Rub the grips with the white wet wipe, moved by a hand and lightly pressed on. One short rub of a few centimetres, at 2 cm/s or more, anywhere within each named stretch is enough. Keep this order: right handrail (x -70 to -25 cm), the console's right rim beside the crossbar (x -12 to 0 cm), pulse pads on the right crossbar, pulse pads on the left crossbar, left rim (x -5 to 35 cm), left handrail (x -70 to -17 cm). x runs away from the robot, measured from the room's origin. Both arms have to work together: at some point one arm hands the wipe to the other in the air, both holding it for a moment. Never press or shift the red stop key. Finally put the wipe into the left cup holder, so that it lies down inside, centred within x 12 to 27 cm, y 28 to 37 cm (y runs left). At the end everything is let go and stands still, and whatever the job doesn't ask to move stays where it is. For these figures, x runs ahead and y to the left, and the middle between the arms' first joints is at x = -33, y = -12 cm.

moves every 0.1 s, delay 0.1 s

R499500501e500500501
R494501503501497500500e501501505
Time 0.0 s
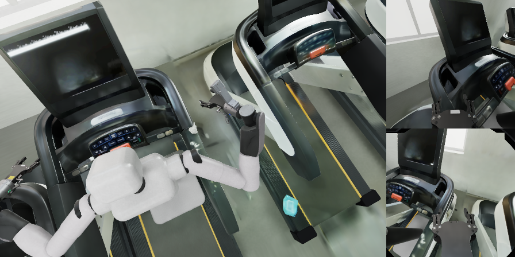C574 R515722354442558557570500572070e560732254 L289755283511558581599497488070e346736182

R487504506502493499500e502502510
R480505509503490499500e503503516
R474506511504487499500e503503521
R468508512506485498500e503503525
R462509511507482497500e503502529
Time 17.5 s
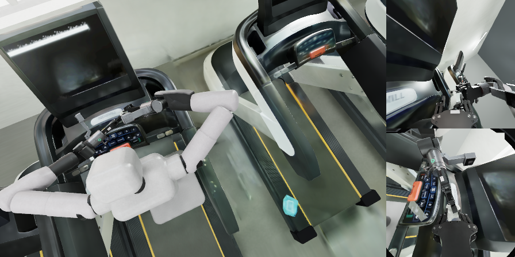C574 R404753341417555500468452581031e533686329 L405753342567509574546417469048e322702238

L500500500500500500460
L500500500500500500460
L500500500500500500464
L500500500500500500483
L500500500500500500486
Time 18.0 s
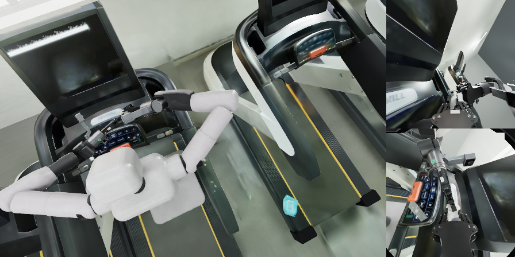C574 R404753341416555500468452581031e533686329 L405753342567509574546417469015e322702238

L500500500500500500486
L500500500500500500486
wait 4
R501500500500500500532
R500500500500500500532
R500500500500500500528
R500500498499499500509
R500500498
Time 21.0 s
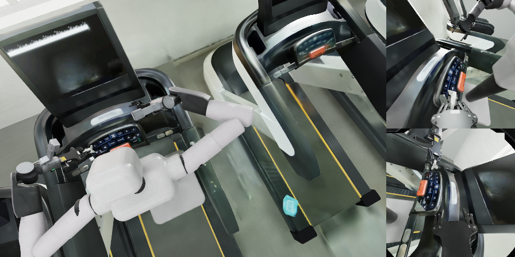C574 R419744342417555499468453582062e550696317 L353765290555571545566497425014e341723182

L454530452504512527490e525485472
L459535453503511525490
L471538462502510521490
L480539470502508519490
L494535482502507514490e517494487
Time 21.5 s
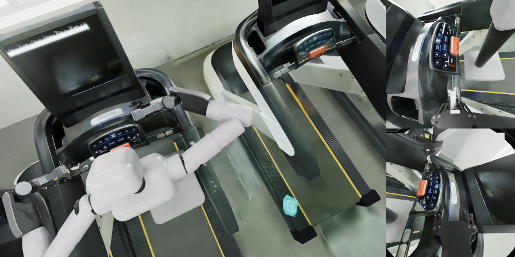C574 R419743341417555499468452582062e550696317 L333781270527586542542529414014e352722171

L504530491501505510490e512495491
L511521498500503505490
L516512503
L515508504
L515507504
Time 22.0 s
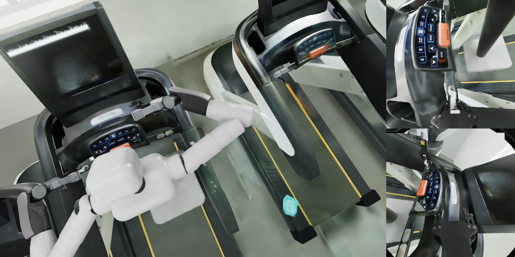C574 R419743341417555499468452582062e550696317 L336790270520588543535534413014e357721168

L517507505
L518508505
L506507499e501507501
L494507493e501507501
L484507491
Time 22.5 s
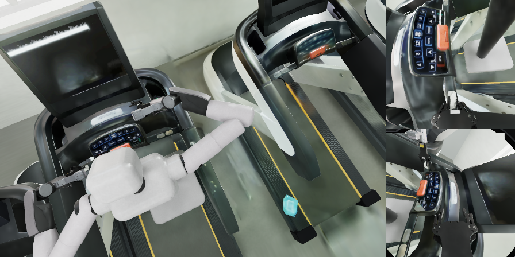C574 R419743341417555499468452582062e550696317 L339792271523587544534535413014e357722169

L478508489
L475509487498498501490
L474510486497498501490
L475509486498498500490
L476509486
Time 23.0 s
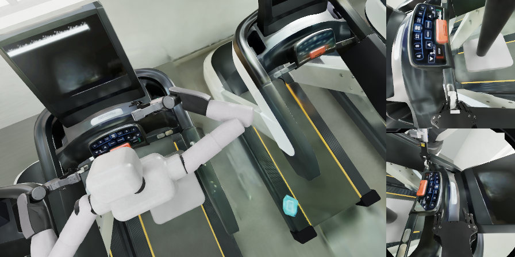C574 R419743341417555499468452582062e550696317 L331794268523587544534535413014e356723169

Re501505500 L480503488498498501490
Re501505500 L488496492
L488482499498499503490
L485473503497499505490
L475468510497499508490
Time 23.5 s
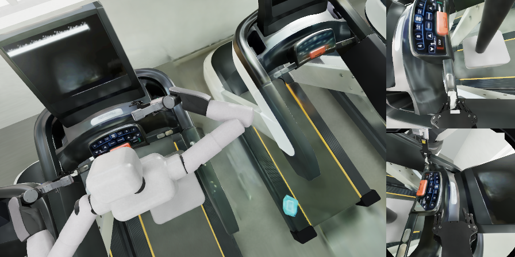C574 R419743342417555499468452582062e550697317 L323789265519589541535533412014e353722171

L468468514496499509490
L459473520496498510490e471486520
L453478524496498510490e467484525
L451488524495498510490
L451493524496498510490
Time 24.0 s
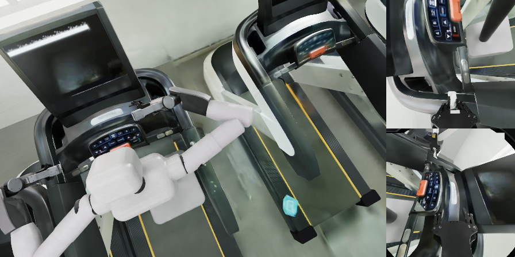C574 R419743341416555499468452582062e550697317 L300777275500594534532532411014e341716182

L455501524496499509490
L459508523496499508490
L471516517496499506490
L481521512497499505490
L491519505498499502490
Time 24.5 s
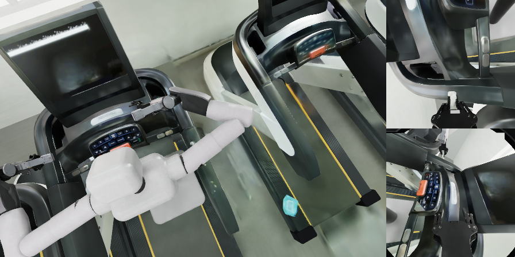C574 R419743342417555499468452582062e550697317 L285782285488595530529532410014e331712193

L498516501
L499513499
L500512498
L500508498
L500504499
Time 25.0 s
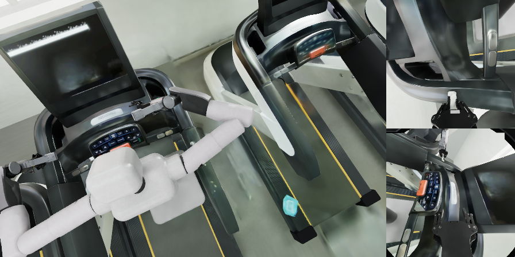C574 R419743342417555499468452582062e550697317 L284786285488595529529532410014e330711194

L500503499
L500503498
L500503498
L500503498
L500503498
L500502498
L500502498
L500503498
L500503498
L500502498
L500502498
L504502491
L507502483
L509503477
L509503476
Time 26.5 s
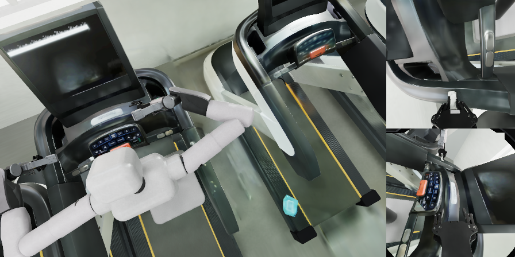C574 R419743342417555499468452582062e550697317 L286786281488595530529532410014e333713191

L510503476
L510503476e515514482
L510503476e516514483
L510503479
L509499478
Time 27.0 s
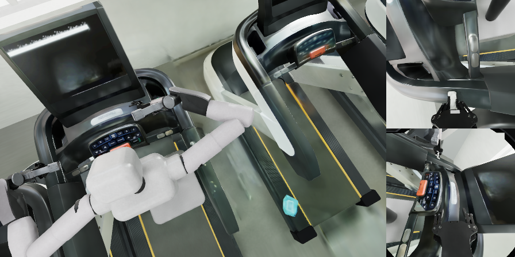C574 R419743342417555499468452582062e550697317 L291786271488595530529532410014e342718180

L509494477
L516489462
L522485449
L527491436
L529496433502499501490
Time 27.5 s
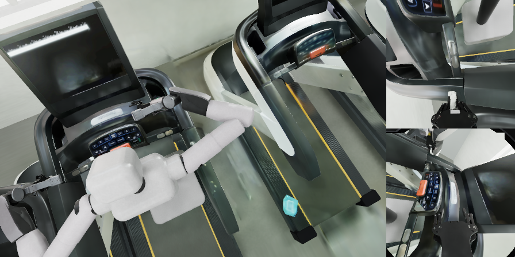C574 R419743342417555499468452582062e550697317 L300782250489595529529531409014e357721169

L526505438e565495471
L522510446e556491480
L515512463
L508512480
L508507486
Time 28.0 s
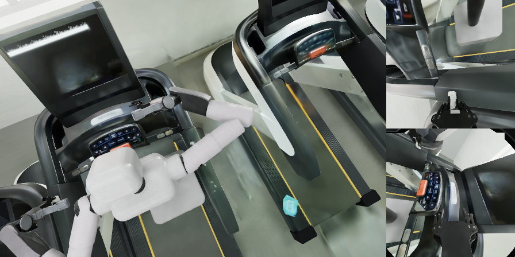C574 R419743342417555499468452582062e550697317 L309786228487594531529533410014e381721159

L510504480
L511504475
L510504473
L510504472
L510504471
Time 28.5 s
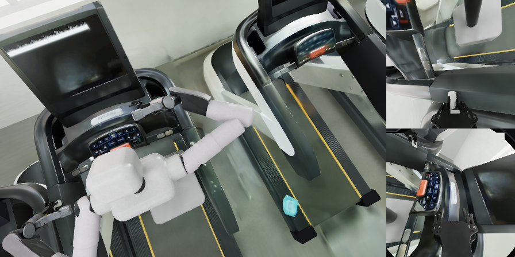C574 R419743342417555499468452582062e550697317 L313786221487594533528535411014e389721158

L510504471497499500490
L510504470497499500490
L507498477497499500490
L503491484497498499490
L497486502
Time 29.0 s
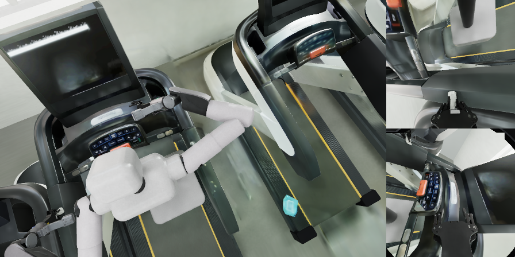C574 R419743342417555499468452582062e550697317 L317785212488594530529533410014e394719158

L492483517500500501490
L489484534
L486486542500502501490
L484488555501503502490e455507506
L482489561501503502490e448510511
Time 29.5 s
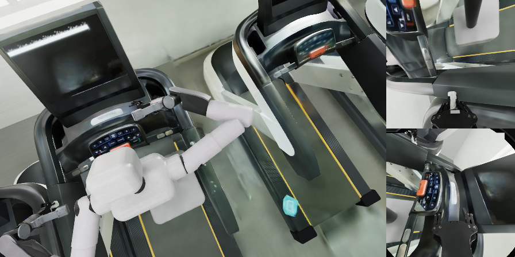C574 R419743342417555499468452582062e550697317 L311778228486594530529533410014e381716159

L482490571502503502490
L482492575502503501490
L483495578501503501490
L483496581501503502490
L485498583502504502490
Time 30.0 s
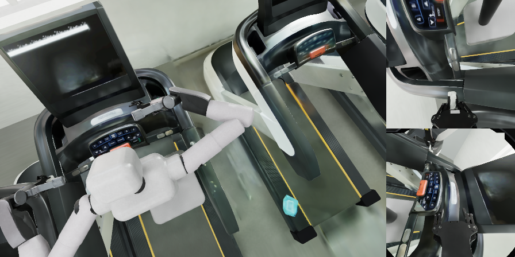C574 R419743342417555499468452582062e550697317 L301775269485593533525536410014e349715176

L486499582502503502490e442493556
L488502580501503501490e449489561
L489503580501503501490
L491510574501502502490
L494516568
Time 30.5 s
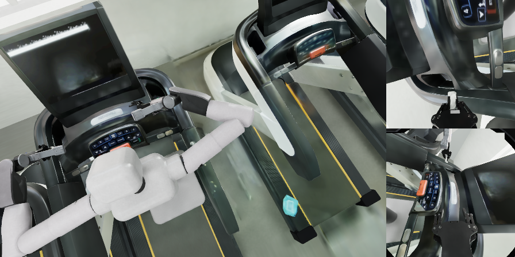C574 R419743342417555499468452582062e550697317 L296776305484592537522540411014e328710200

L495528552500502501490
L494536541
L493543524e494490542
L494543517e496491539
L491540512
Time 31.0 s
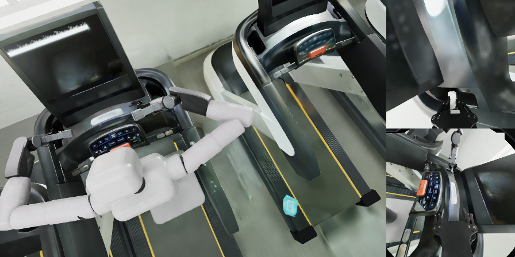C574 R419743342417555499468452582062e550697317 L294794324485591538520540411014e322705225

L492538513
L495537508
L497533506
L498524503e502500522
L499518501e502496518
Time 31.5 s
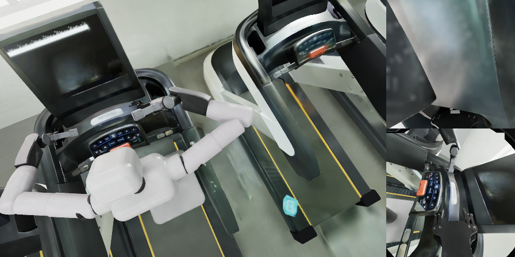C574 R419743341417555499468452582062e550697317 L291811329485591537521540411014e322706237

L497507500
L499501502
L499498501
L499498501
L499498502
L499498501
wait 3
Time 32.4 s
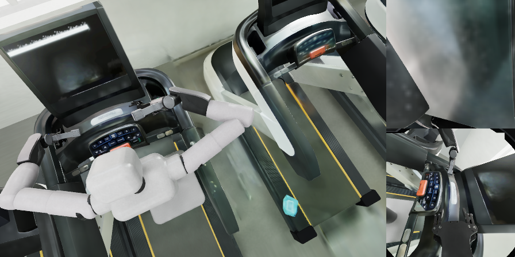C574 R419743341417555499468452582062e550697317 L291812329484591537520540410014e322705241

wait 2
L500500500500500500531
L500500500500500500531
L500500500500500500524
L500501500500500500506
hold
